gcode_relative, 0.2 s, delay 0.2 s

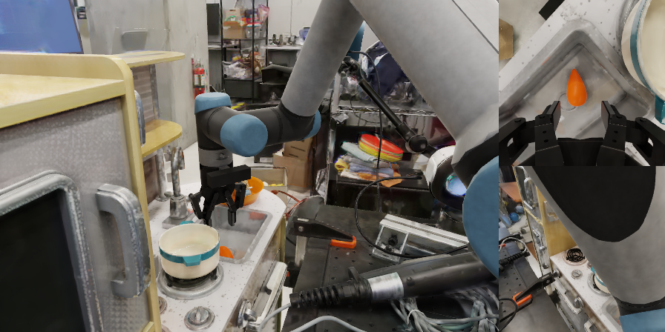R 573 -277 49, -2 -3 -100, 63 77 -3, 49. Camera 224 410 483, 35 -87 -36, -93 -37 0

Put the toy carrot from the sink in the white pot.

G91 G1 X-0.3 Y-2.3 Z-5.8 A0.3 B0.2 C0.7 S49.2
